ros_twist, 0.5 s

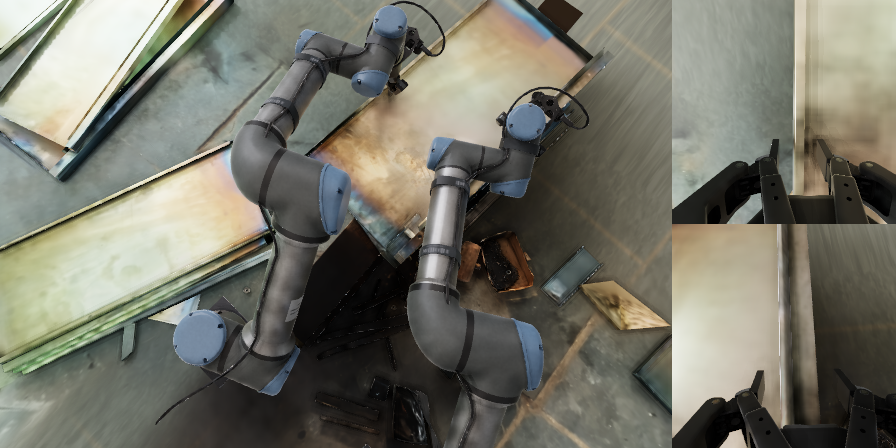R 907 59 293, 42 -1 -91, -4 -100 -1, 70. L 800 431 243, 9 0 -100, -4 -100 0, 40. Camera 165 15 1511, 19 18 -97, 70 -72 0

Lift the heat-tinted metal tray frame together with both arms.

right_twist: {linear: {x: 0.000, y: -0.002, z: 0.000}, angular: {x: 0.00, y: 0.00, z: 0.00}}
right_gripper: {position: 0.000}
left_twist: {linear: {x: -0.001, y: 0.000, z: -0.002}, angular: {x: 0.00, y: 0.01, z: 0.00}}
left_gripper: {position: 0.000}
